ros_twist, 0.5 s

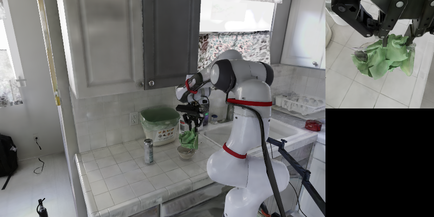R 554 -218 431, 0 -5 -100, -92 -40 3, 37. Camera -382 548 995, 81 -48 -34, -51 -86 0

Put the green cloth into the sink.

twist: {linear: {x: 0.004, y: -0.124, z: 0.023}, angular: {x: -0.18, y: -0.06, z: -0.14}}
gripper: {position: 0.000}
